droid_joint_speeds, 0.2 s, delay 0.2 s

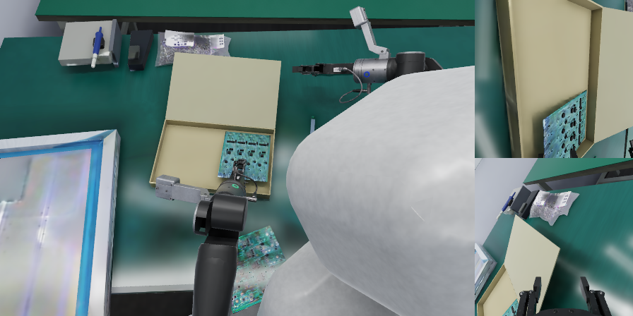R joints -16 43 19 -88 75 41 19, 473 -393 99, 80 42 -43, 2 -73 -68, 52. L joints -5 9 43 -107 -104 2 59, 362 -99 44, 43 -56 -71, 50 -51 71, 36. Camera 41 178 852, 39 -32 -87, -63 -78 0

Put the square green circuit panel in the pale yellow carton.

[0.00, 0.00, 0.00, 0.00, 0.00, 0.00, 0.00, 0.25, 0.79, 0.96, -0.02, -0.90, 0.05, -0.10, -1.08, 0.49]
